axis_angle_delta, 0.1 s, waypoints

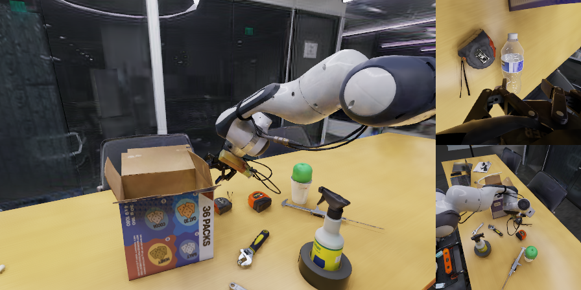R 828 182 123, 36 49 -79, 22 78 58, 75. Camera 84 459 529, 87 -38 -31, -40 -92 -1

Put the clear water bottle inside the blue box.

position: 0.5 0.7 -2.5; rotation: 0.03 0.91 0.40 0.4; gripper: 7.5
